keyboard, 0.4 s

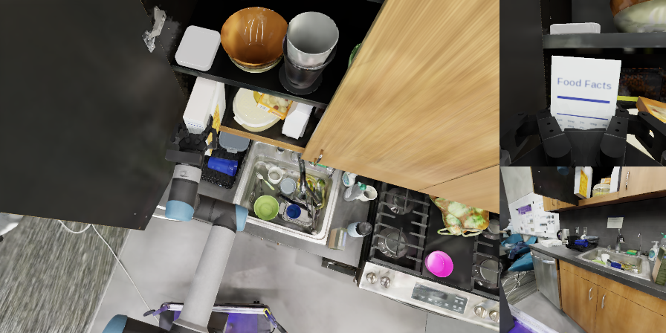R -158 760 364, 16 -3 99, 99 -1 -16, 53. Camera 1686, -1 96 27, 100 1 0

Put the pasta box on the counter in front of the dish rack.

> a23 f20 s125 i3 e6 l1 x39
